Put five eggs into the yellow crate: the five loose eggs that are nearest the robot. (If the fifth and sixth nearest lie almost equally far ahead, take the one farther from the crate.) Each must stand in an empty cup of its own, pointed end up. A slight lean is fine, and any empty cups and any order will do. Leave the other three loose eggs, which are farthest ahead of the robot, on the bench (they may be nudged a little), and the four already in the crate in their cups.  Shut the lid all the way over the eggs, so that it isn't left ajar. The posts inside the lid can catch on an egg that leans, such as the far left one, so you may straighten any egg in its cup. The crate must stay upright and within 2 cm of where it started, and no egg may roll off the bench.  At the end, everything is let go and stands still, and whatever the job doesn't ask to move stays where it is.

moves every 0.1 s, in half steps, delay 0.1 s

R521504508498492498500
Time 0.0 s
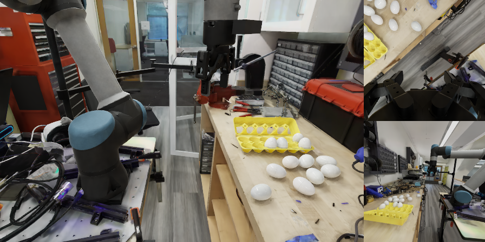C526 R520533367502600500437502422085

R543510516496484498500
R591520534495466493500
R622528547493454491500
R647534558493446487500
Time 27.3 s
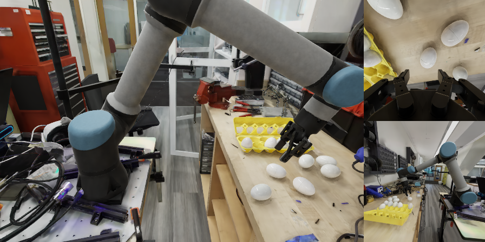C526 R582588376454588513473501404060

R518516476517536552500
R509518485513524533500
R505518490510518523500
R500512498505508511500
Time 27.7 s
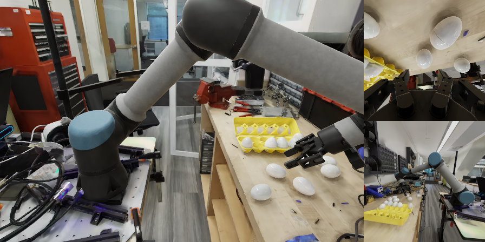C526 R584590373438572530456500410060

R500508500502504504500
R498506500
R498506500
hold
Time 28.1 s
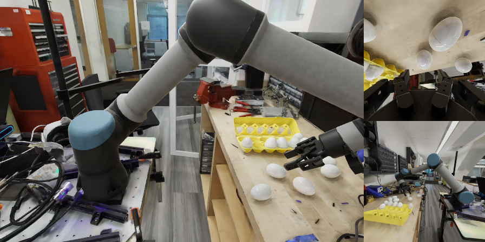C526 R584591373437571532455500411060

hold
R494522503
R485540507
R479554510
R479556512
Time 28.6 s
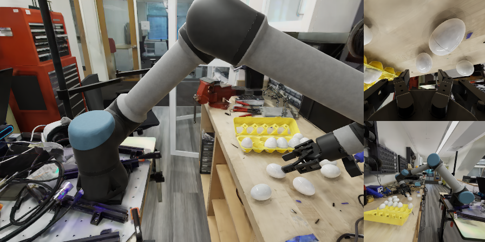C526 R582596374437571532455500411060

R483546510
R487538509
R491524507
R493518505
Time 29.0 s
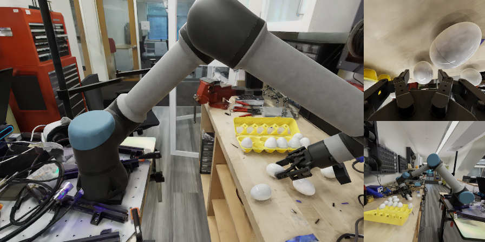C526 R580603375437571532455500411060

R496510504502500502470
R496508504502500502470
R498506504500500502470
R498504502500500502486
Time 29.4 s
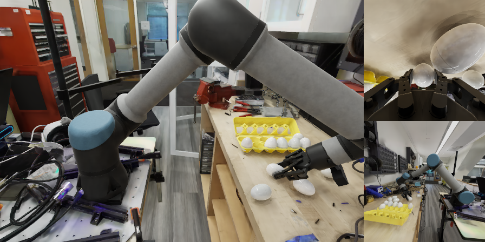C526 R580604375437570532454500411042

R498504502500498500488
R498504502500498500488
R500504502500500500488
R500504502
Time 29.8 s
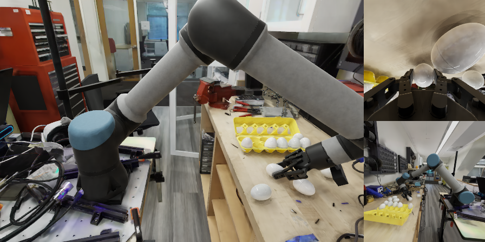C526 R579604375437570532455500411042

R500504502
R498504500
R498504500
R500504500
R500504500
R498504500
R498504500
R498504500
R502480500
R504456502
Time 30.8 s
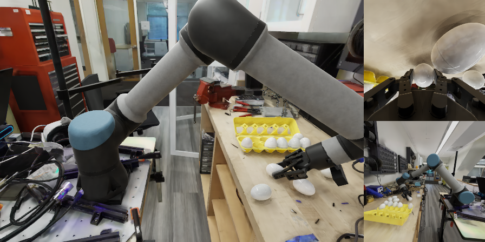C526 R579603375437570532455500411041

R499416530491500485490
R493394558485500468490
R484402583471504445490
R482430587466508433490
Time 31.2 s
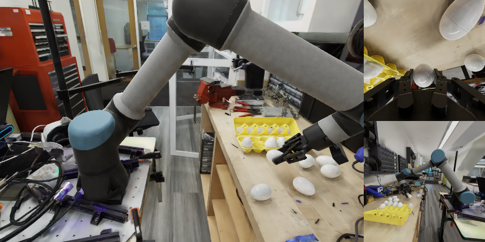C526 R579588383449582526454500411041

R476458590459518426490
R476466588458522428490
R474478588454528432490
R474484586452530433490
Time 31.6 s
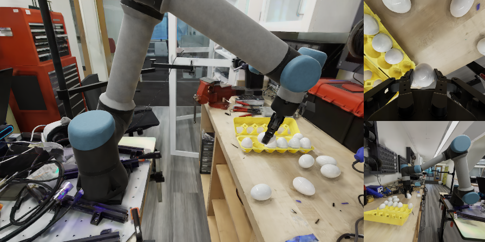C526 R574583400493600504443500418041

R474494582449532437490
R475500578447532439490
R478508568443532443490
R478514562441532444490
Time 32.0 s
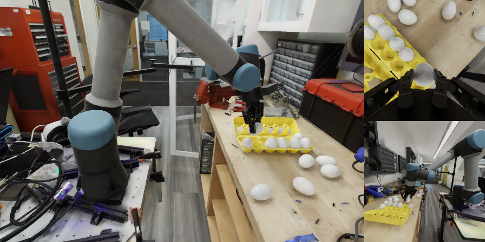C526 R570583414529591469427499431041

R482524547446530455490
R484530539453526462490
R492532523470518477490
R495528516483510486490
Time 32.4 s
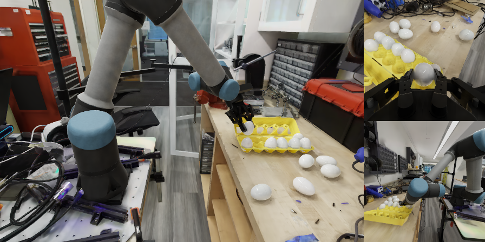C526 R567588421541567438417500445041

R500516504494504495490
R500506502
hold
hold
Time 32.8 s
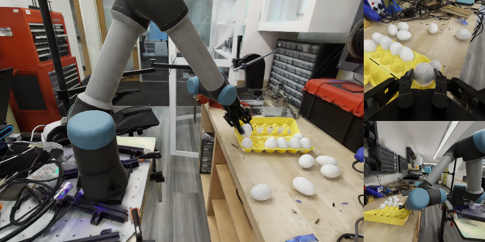C526 R567590421541565436416500446041

hold
R500510502
R500522504
R498530502
R498530502
R498524500
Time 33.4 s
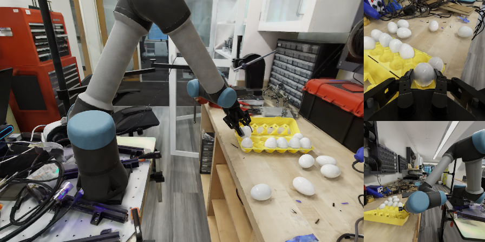C526 R567594422541565436416500446041

R500518500
R498510500
R498508500
R498506498500500500514
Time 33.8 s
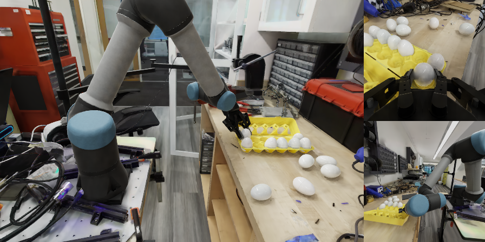C526 R567596422541565436416500446041

R498504498500500500511
R498502498500500500511
hold
hold
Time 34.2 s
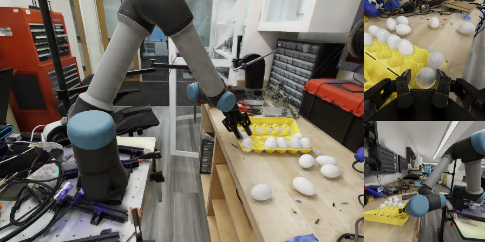C526 R567597422541565436416501446052

hold
hold
hold
R500480498506500505500
R500460496513500507500
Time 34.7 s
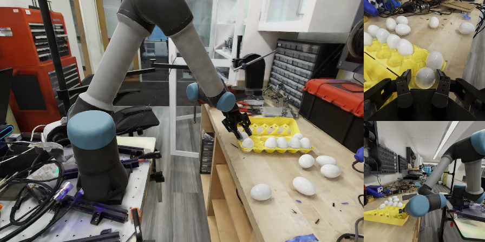C526 R567597422541565436416500446052

R513440467534498521500
R528436436551498531500
R541444405563498540507
R545456398563500540507
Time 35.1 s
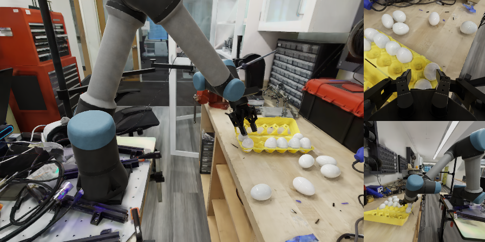C526 R570587412528586458416500446053

R550470388561500540507
R555474384559500537500
R557484379557500535500
R557488377557498535500
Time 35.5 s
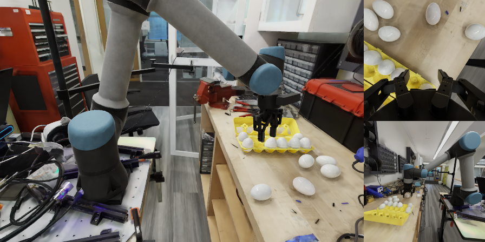C526 R580583392504600494416500446060

R557500379559498537500
R557504381559498537500
R555516386559500539500
R550520390561500540500
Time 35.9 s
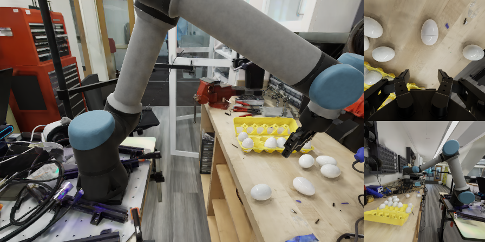C526 R589584370480593530417500445060

R542530409555500537500
R535532427547498530500
R522530456530498521500
R513524473521500512500
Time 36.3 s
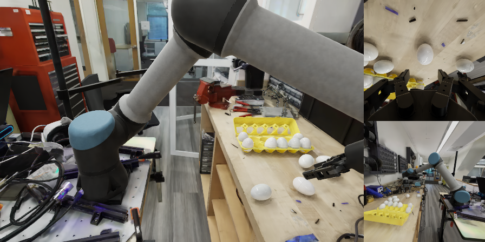C526 R596590356462574556417500444060

R503514492510500505500
R502506496
hold
hold
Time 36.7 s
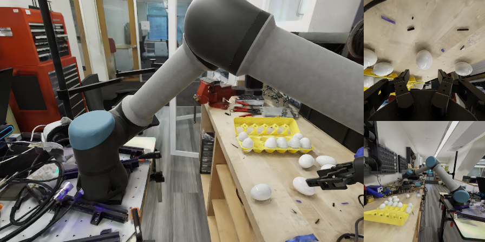C526 R596592355460570559417500444060

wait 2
R495518506500502500500
R491536511
R488552517500504502500
R488550519
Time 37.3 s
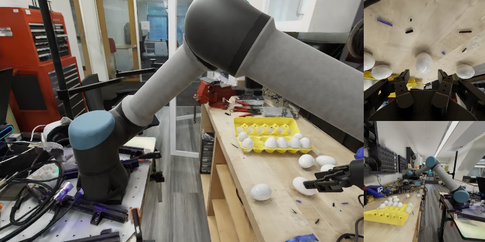C526 R595597356461570559417500445060

R490542517
R491532513
R495522510
R495516508
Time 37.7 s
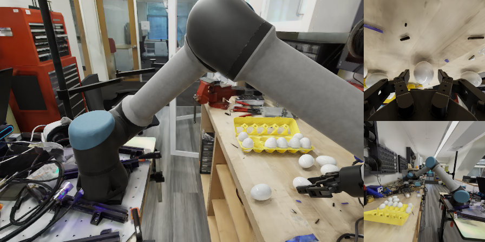C526 R594603358461570559416500445060

R497508506500500500470
R498506504500500500470
R498504504500500500471
R500502504500500500487
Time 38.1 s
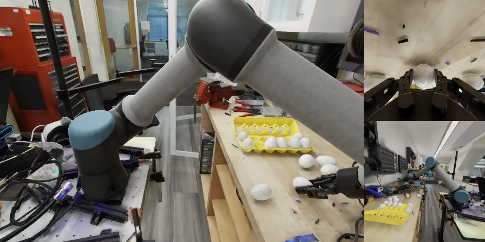C526 R593604359461570559416500445042

R500500502500500500488
R500500502500500500488
R499476506496502498488
R503452510491504493490
R507410533471510483490
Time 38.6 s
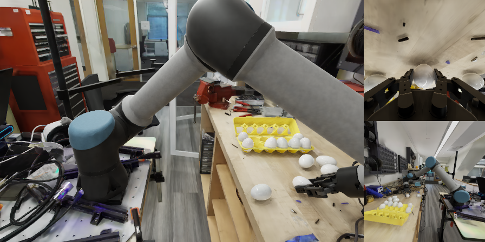C526 R593601360462572558416500446042

R511384553456516474490
R513378578439522466490
R514392588435524466490
R515414602431524468490
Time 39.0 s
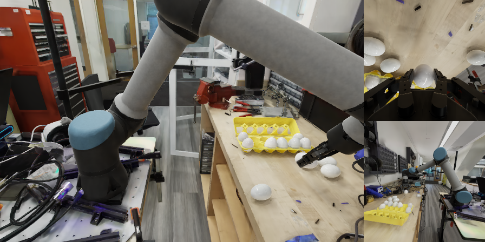C526 R596582371483593534410499457042

R514426610430524470490
R515450620426524473490
R515464622426526475490
R515488620424526479490
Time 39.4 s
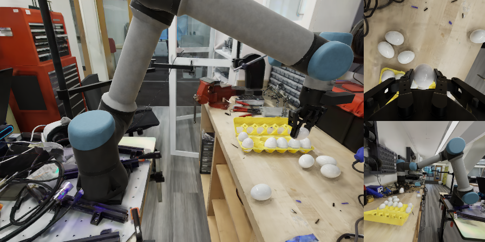C526 R599573393501599490404498472042

R514504616424524479490
R512532608421524485490
R511548601423524487490
R511566579434522492490
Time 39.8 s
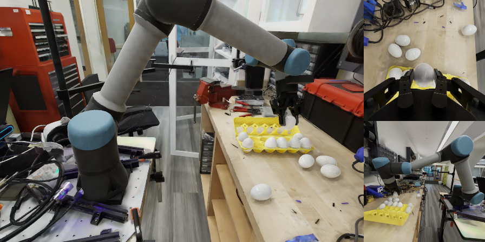C526 R601577412505582443401498488042

R508572563446518493490
R505562533468510497490
R502546518482506498490
R502522504
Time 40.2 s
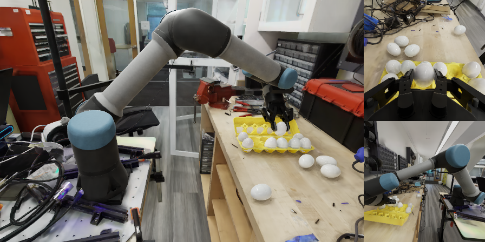C526 R601589420502565424400499496042

R502508504
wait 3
R500510500
R500522500
R500530500
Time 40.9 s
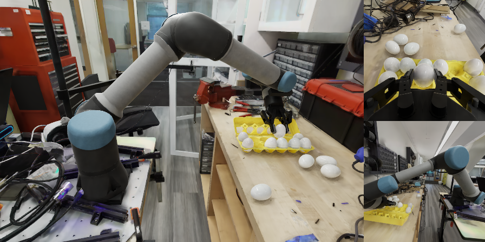C526 R602591421502564424400499497042

R502530502
R500524500
R500520500
R498512500
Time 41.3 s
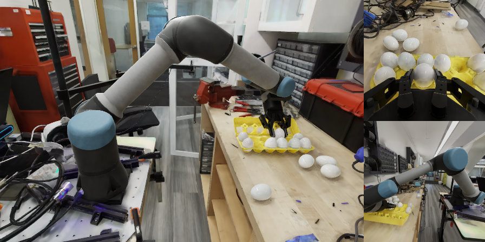C526 R602596421502564424400499497042

R500508500
R500504500500500500514
R500504500500500500511
R500504500500500500511
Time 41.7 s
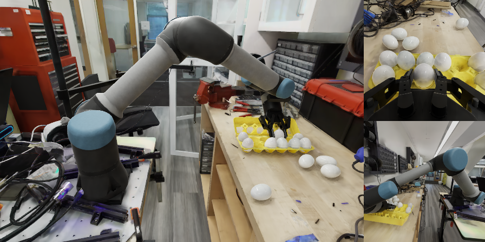C526 R602596421502564424400499497049

R500502500
hold
hold
hold
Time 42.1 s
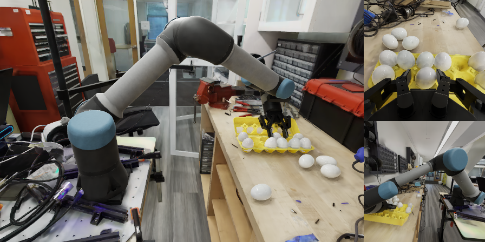C526 R602597421502564424400499497052

hold
R493480493504500500500
R487460489508500501500
R466434459528506499500
R450422433548514498500
R434426410563528496513
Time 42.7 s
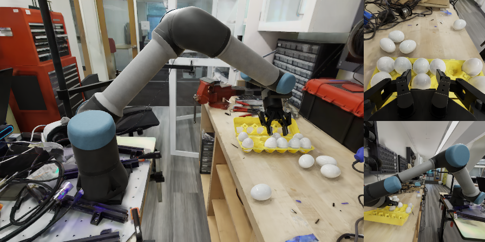C526 R596589415499575434400499500052

R436440410565536494513
R434456408563544490513
R436464408562546486500
R436472404558550481500
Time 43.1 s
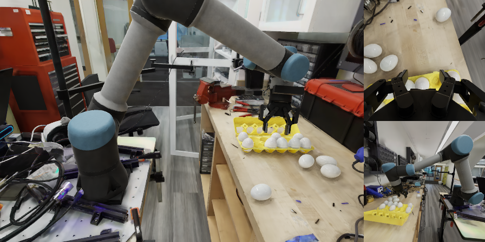C526 R584581399491595471403499525066

R437478402556550477500
R435486402553550473500
R435492402551550469500
R438500404547552464500
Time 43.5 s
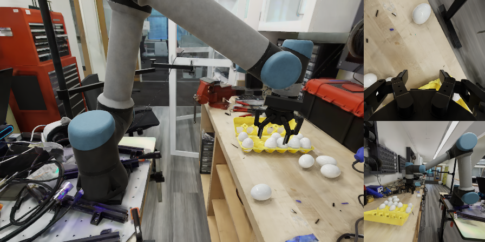C526 R572579381503600506416499554066

R440504404546552462500
R446512409542552458500
R448516413540552453500
R453524419535554449500
